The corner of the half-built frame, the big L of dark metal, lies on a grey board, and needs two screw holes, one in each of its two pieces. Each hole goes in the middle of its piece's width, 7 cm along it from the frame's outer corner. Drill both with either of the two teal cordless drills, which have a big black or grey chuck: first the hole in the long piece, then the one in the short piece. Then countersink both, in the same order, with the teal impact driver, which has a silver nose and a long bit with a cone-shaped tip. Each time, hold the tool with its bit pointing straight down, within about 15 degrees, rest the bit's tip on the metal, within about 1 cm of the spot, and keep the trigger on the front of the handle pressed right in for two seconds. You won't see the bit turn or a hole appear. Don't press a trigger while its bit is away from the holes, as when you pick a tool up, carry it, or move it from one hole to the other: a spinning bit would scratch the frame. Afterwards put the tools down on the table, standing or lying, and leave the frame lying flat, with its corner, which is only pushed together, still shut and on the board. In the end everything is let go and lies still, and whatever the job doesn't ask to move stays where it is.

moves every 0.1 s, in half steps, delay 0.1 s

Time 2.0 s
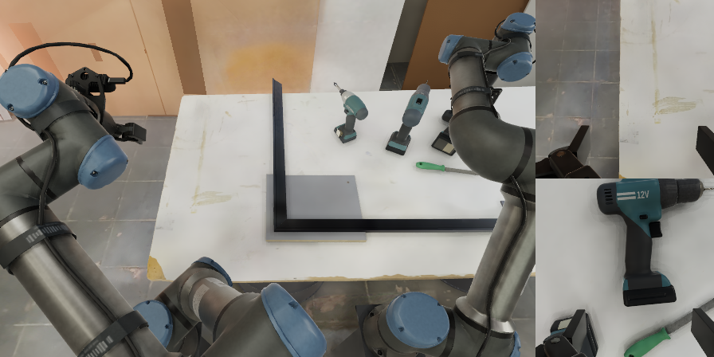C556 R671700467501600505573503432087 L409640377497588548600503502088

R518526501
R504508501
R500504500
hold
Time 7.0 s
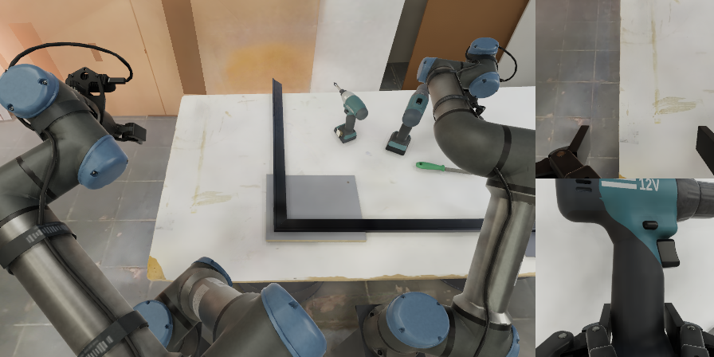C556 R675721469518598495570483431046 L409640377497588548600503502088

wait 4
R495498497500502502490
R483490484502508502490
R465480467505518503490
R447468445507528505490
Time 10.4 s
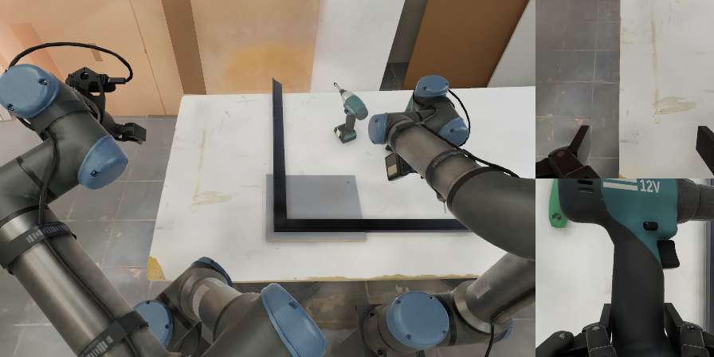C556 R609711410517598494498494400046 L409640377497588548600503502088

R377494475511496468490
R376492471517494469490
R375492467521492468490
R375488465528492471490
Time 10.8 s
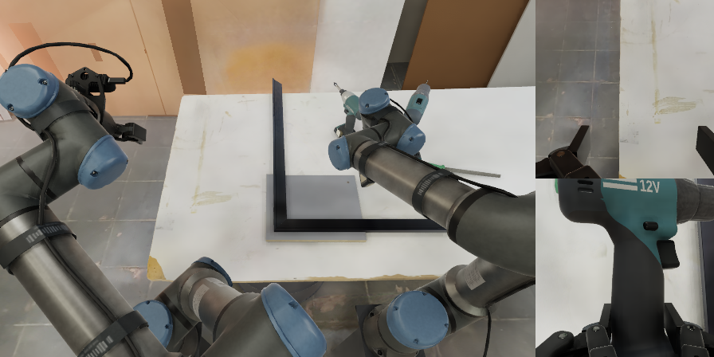C556 R586710406536593502500502400046 L409640377497588548600503502088

R375484463534490472490
R377480462541486477490
R378480460546482483490
R380478458549480490490
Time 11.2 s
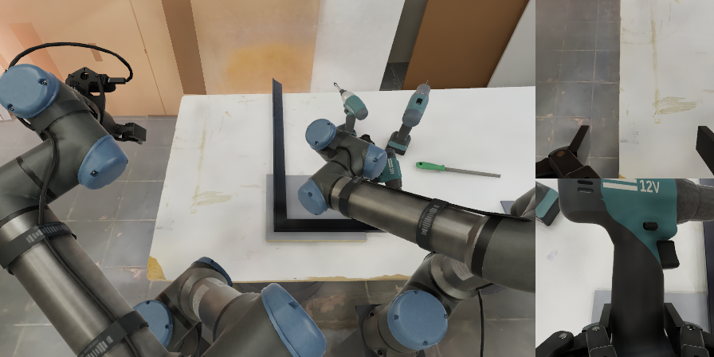C556 R563707399550583525509524403046 L409640377497588548600503502088

R380476456552478496490
R378472454551476502490
R379472450552474510490
R380470446549472517490
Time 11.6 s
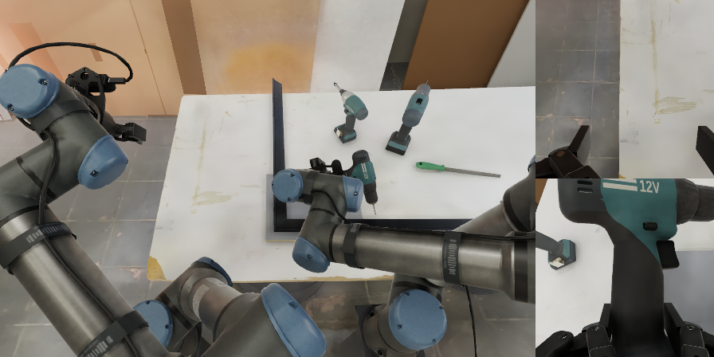C556 R540703391545569557522553418046 L409640377497588548600503502088

R384472443546470521490
R387472439542468526490
R393474436539468528490
R401474434533468531490
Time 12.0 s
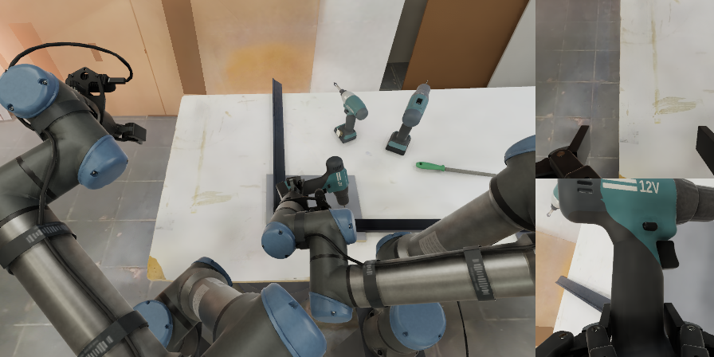C556 R519698380523554581525577442046 L409640377497588548600503502088

R409476435527470530490
R421480435523470529490
R430482438518474526490
R443486444514476524490
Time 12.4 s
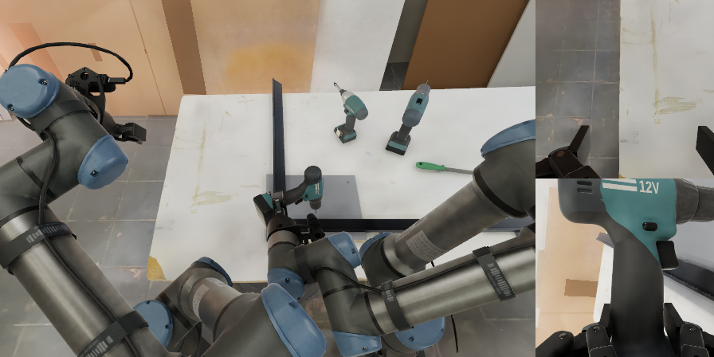C556 R502694368497541591518590460046 L409640377497588548600503502088

R454488454509480519490
R468492466508484515490
R479494481505492507490
R491498491
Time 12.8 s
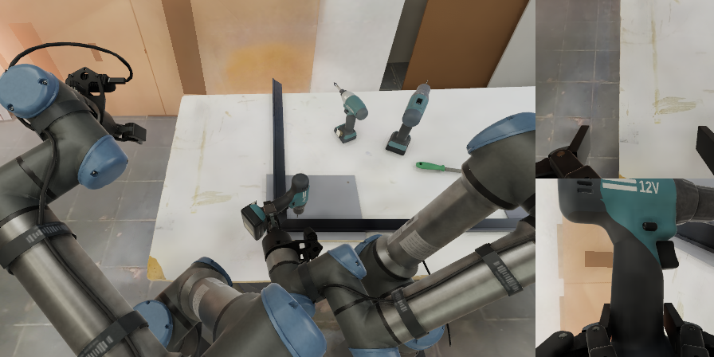C556 R494692360482534592512594467046 L409640377497588548600503502088

hold
hold
hold
hold
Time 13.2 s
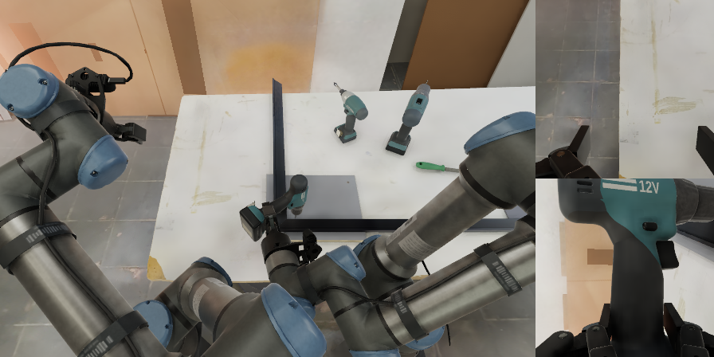C556 R494692359481534592511594468046 L409640377497588548600503501088

L503506504498502498500
L514520512493510491500
L532542525483522482500
L552562536476536473500
L571582542467546467500
L590594543461554459500
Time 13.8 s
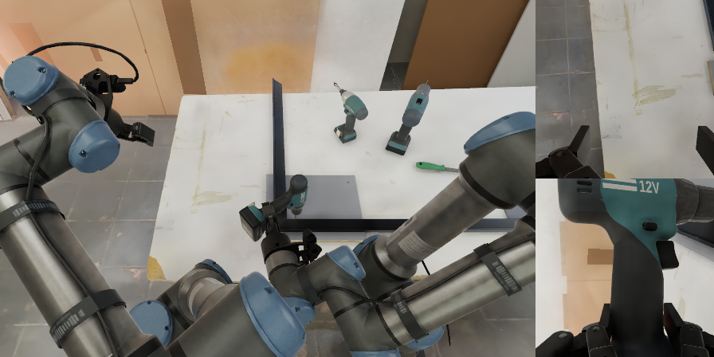C556 R494691359481534592511594468046 L415648382515592537599490486088

L611604537456560454500
L628606531454562449500
L641606519449562445500
L649602507447562444500
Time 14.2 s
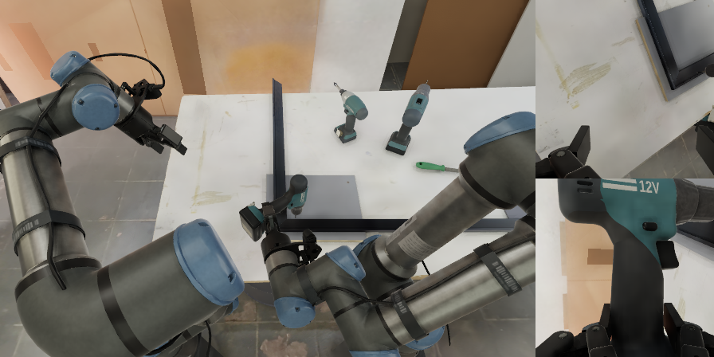C556 R494691359481534592511594468046 L436667388549587498579454460088

L653598496447558444500
L652592487445552446500
L645584480446546450500
L635576473446540454500
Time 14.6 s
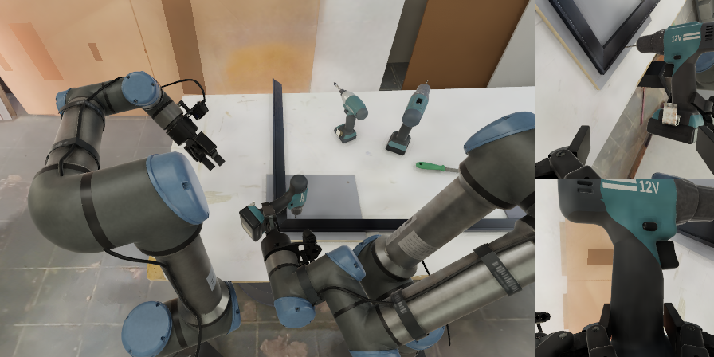C556 R494691359481534592511594468046 L464685387566557451541418460088

L623568471451532459500
L605560472454526467500
L585550475464520475500
L564538480471514482500
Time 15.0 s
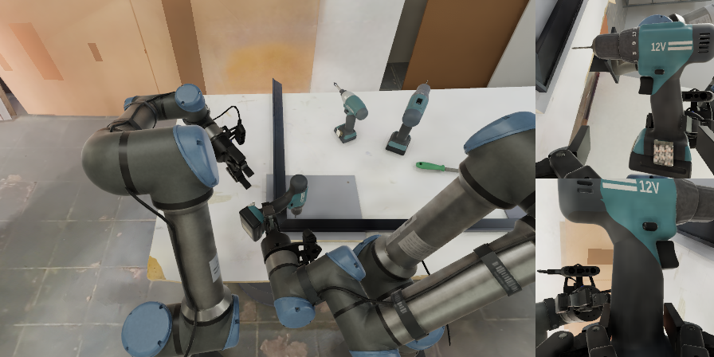C556 R494691359481534592511594468046 L485697382564521426512402483088

L540524486482506489500
L517510495491502495500
L504502499
hold
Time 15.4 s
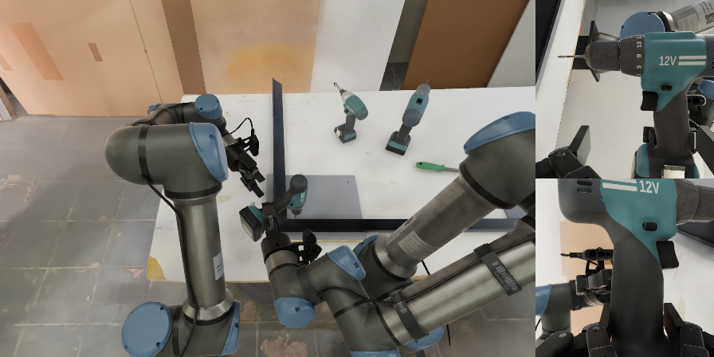C556 R494691359481534592511594468046 L492701380561508421505400493088

hold
hold
R498522500
R498564498
R500582500
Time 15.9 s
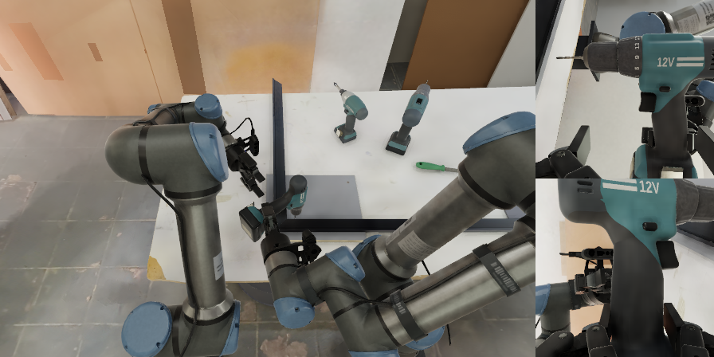C556 R493694359481533592511594468046 L492701380561508421505400493088

R502554500
R502516500
hold
hold
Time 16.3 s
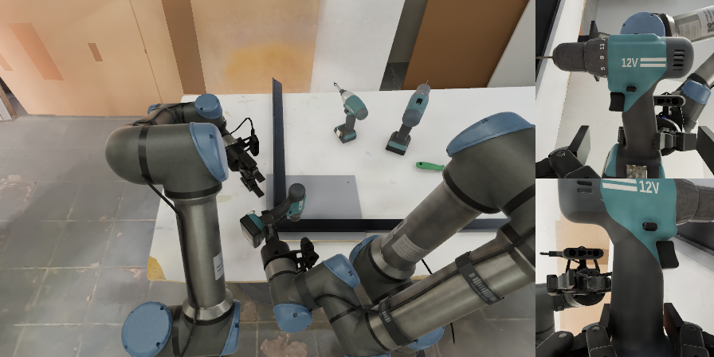C556 R493702359481533592512594468046 L492701380561508421505400494088

hold
hold
L519504477493502493500
L557510424477502479500
L587514381463502467500
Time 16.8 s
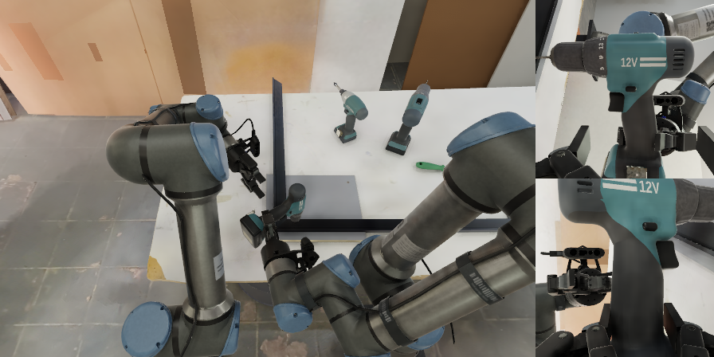C556 R493702359481533592511594468046 L494701377561504421503400496088

L578510391463500473500
L540504443482498487500
L510500484495498497500
hold
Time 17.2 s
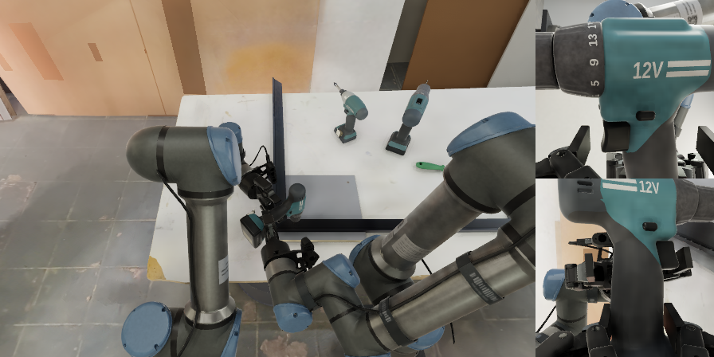C556 R493702359481534592511594468046 L505703361560482422489402514088

hold
hold
L500500500500500500464
L500500500500500500464
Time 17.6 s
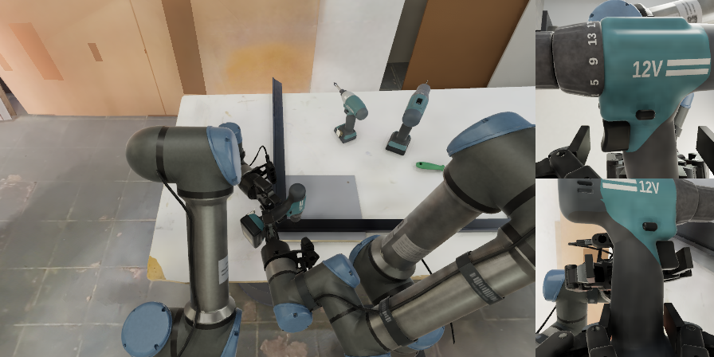C556 R493702359481534592511594468046 L505703361560482422489402514087

L500500500500500500466
L500500500500500500482
hold
hold
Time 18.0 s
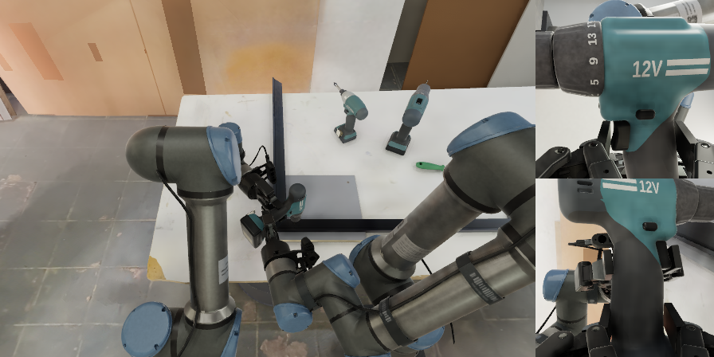C556 R493702359481534592511594468046 L505703361560482422488402514055

hold
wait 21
L500500500500500500533
L500500500500500500533
L500500500500500500532
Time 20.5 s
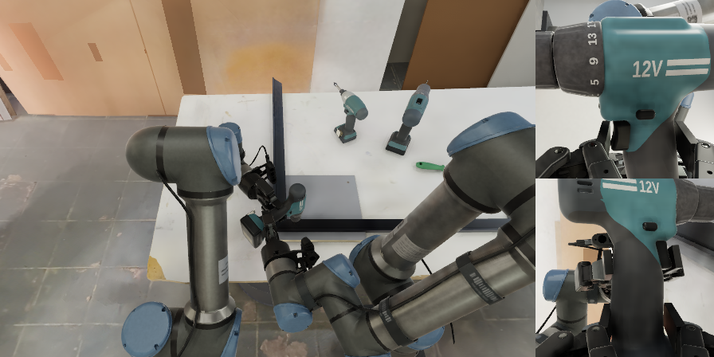C556 R493702359481533592511594468046 L505703361560482422488402514062

L500500500500500500519
R498494502 L498494502500500500507
R495488505 L499486504
R486486514 L490486514
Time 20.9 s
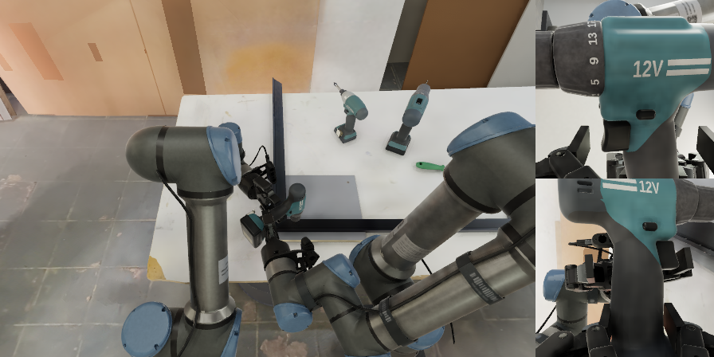C556 R493702359481534592512594468046 L505702361560482422488402514088

R479490519 L481492521
R477494524 L475496524
R480496517 L481498519
R482496517 L484500517
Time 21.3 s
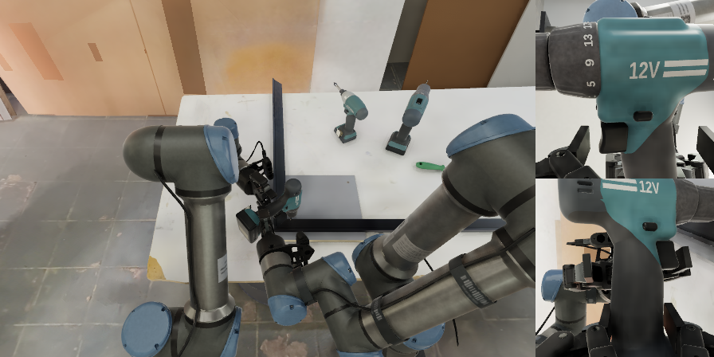C556 R490700362481534592511594468046 L502701365560482422488402514088

R482496515 L484502517
R482496517 L482502517
R484498515 L484500517
R486498514 L486500514
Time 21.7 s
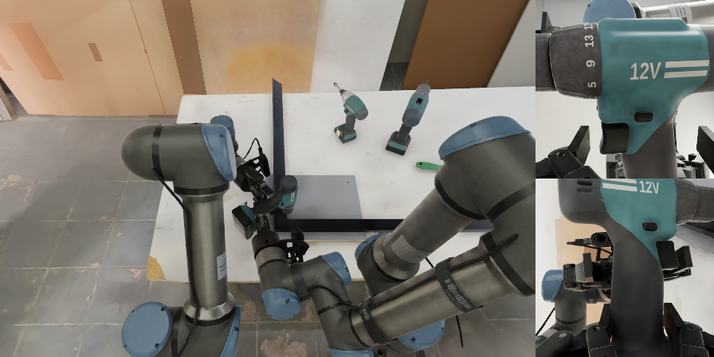C556 R487700365481534592512594468046 L499700367560482422488402514088

R489498510 L491502509
R489498508 L491502509
R489498508 L491502509
R489498510 L490502512
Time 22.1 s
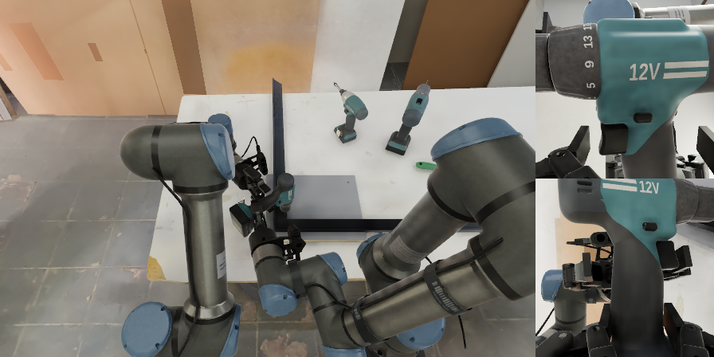C556 R485700367481534592512594468046 L498700369560482422488402514088

R491498509 L489504510
R491498509 L491502509
R491498507 L491502507
R491498507 L493502507
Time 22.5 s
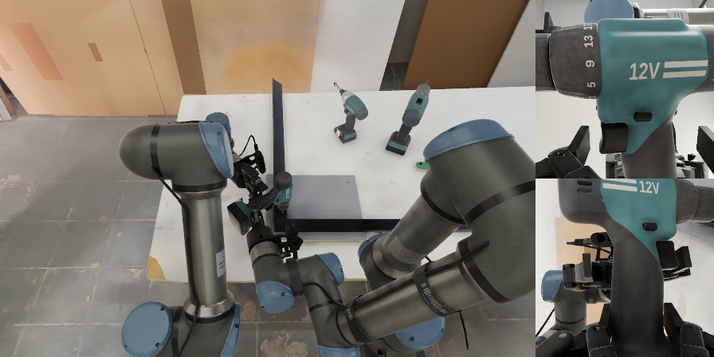C556 R484701369481534592512594468046 L496701371560482422488402514088

R493498505 L493502507
R495498507 L495502507
R495498505 L495502505
R495498505 L495502505
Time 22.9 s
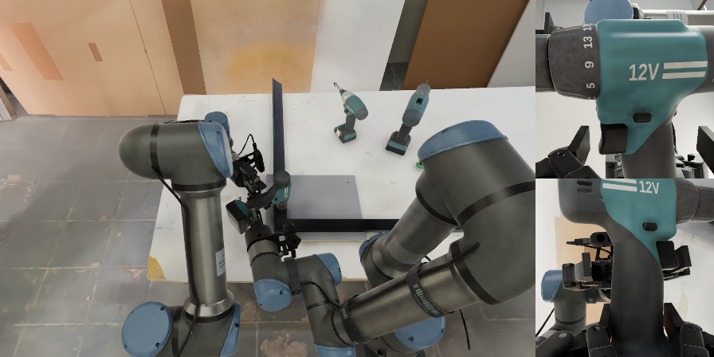C556 R483701370481534592512594468046 L495701372560482422488402514088

R495498505 L495502505
R497498505 L497502505
R496500503 L498504502
L498504502
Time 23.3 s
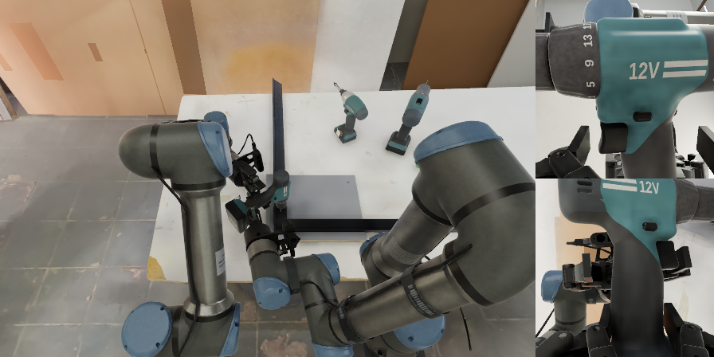C556 R482701370481534592512594468046 L494701372560482422488402514088

R496502503 L498506502
R496502503 L496506503
R496502503 L496508503
R498502502 L496506503
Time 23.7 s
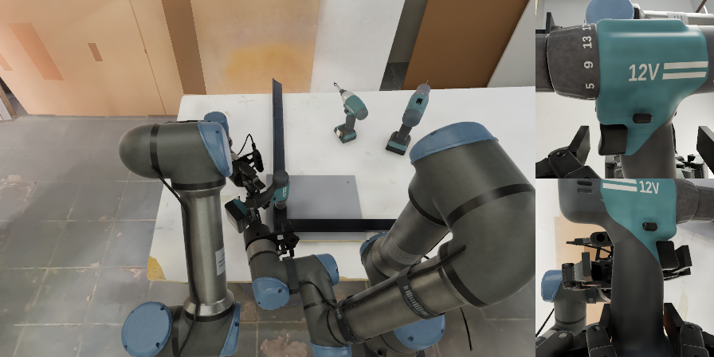C556 R482702370481534592512594468046 L494702373560482422488402514088

R498502502 L498508502
R498502502 L498506502
L498504502
hold
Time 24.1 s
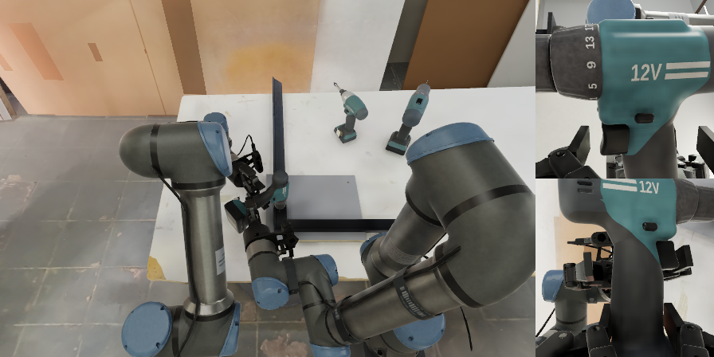C556 R481702371481534592511594468046 L494703373560482422488402514088

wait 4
R500502500
hold
hold
hold
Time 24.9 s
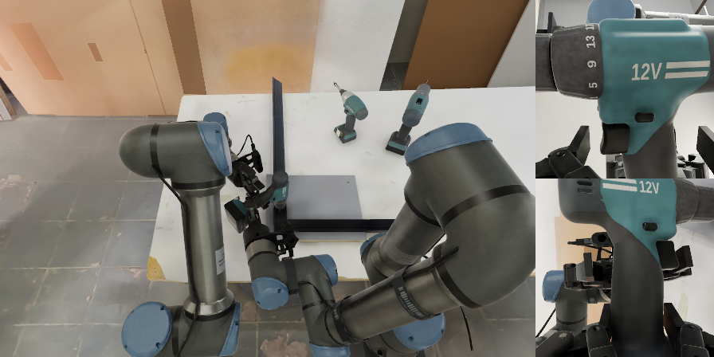C556 R481702371481533592511594468046 L494703373560482422488402514088

hold
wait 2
L500500500500500500464
L500500500500500500464
L500500500500500500466
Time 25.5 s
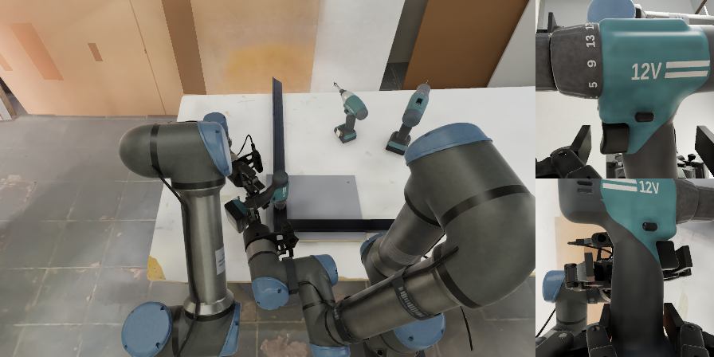C556 R481702371481533592511594468046 L494703373560482422488402514078

L500500500500500500482
hold
hold
hold
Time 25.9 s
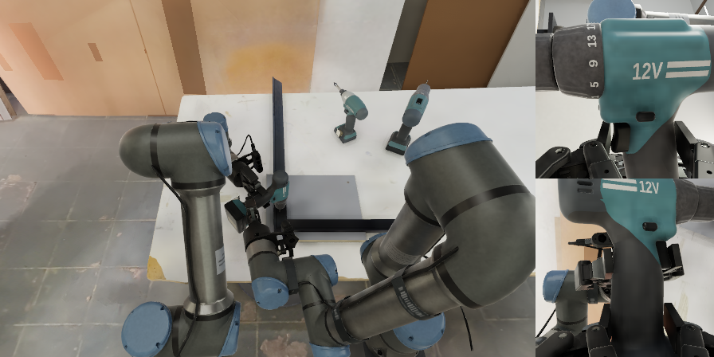C556 R481702371481533592511594468046 L494703373560482422488402514055

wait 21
L500500500500500500533
L500500500500500500533
L500500500500500500532
L500504500500500500519
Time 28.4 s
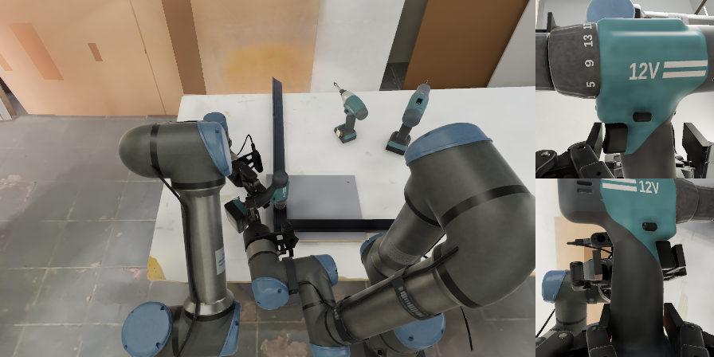C556 R481702371481533592511594468046 L494702373560482422488402514075

R500494500 L495500507500500500508
R500486500 L492494511
R498478500 L487486518
R496470501 L485484521
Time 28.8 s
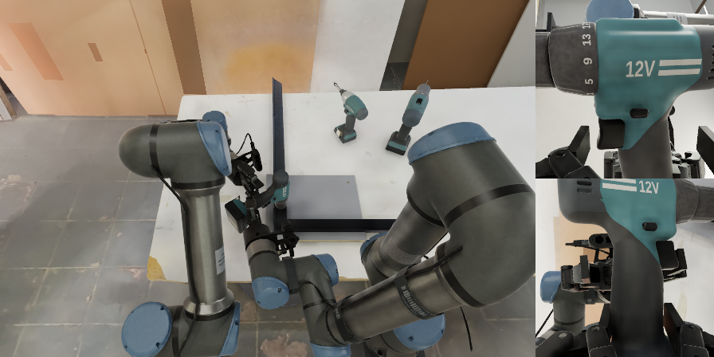C556 R482702371481534592512594468046 L493702374560482422488402514088

R498478502 L488488516
R498478502 L488490516
R498476502 L486486516
R498476500 L486488516
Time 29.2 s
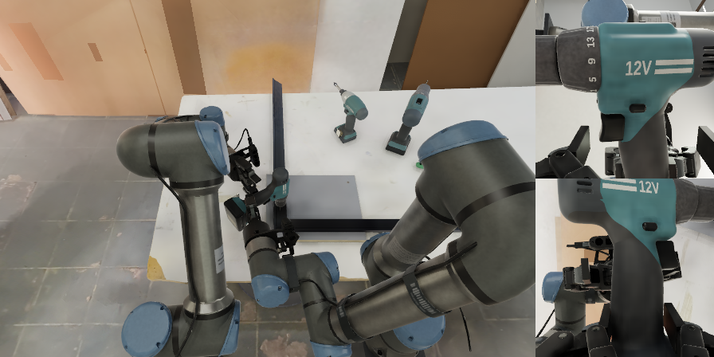C556 R481698371481534592512594468046 L491699377560482422488402514088

R498476500 L488488516
R498476500 L487488518
R498476500 L488488516
R498476500 L488488516
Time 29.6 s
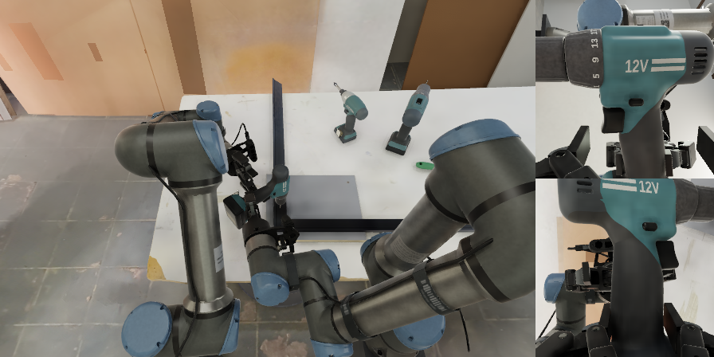C556 R482695371481534592512594468046 L488696380560482422488402514088

R498474500 L486486516
R498478500 L488490514
R498488500 L495498507
R498494500
